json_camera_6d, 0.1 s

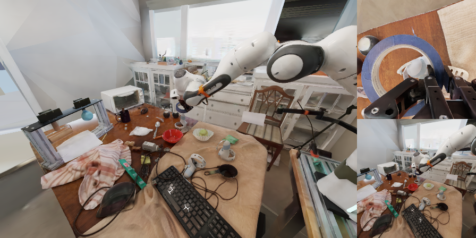R 63 -70 956, 16 50 85, 67 58 -46, 17. Camera 599, 0 -86 -50
{"arm": {"position": [0.063, -0.070, 0.956], "rotation": [0.728, -0.642, 0.240, 0.667, 0.582, -0.465], "gripper": 0.017}}

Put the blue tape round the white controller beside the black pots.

{"arm": {"position": [0.063, -0.067, 0.966], "rotation": [0.721, -0.642, 0.263, 0.677, 0.569, -0.467], "gripper": 0.000}}
